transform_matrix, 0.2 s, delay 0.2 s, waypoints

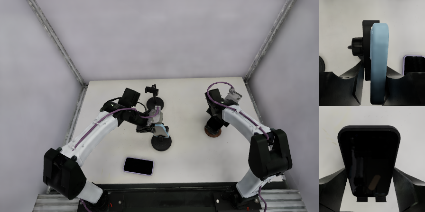R 389 -293 114, 46 -52 -72, -75 -66 1, 76. L 281 56 199, -3 -77 -64, -98 14 -12, 24. Camera -81 20 904, 57 2 -82, -1 -100 -2
right matrix: 0.483 -0.747 0.456 0.389 -0.532 -0.664 -0.525 -0.293 0.695 0.011 -0.719 0.114; gripper: 0.076
left matrix: -0.177 -0.984 -0.032 0.281 -0.621 0.137 -0.772 0.056 0.763 -0.117 -0.635 0.199; gripper: 0.024

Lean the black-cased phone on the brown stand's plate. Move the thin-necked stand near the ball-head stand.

right matrix: 0.473 -0.758 0.449 0.375 -0.545 -0.652 -0.527 -0.285 0.692 0.004 -0.722 0.102; gripper: 0.035
left matrix: -0.160 -0.986 -0.039 0.280 -0.635 0.133 -0.761 0.058 0.755 -0.097 -0.648 0.196; gripper: 0.000
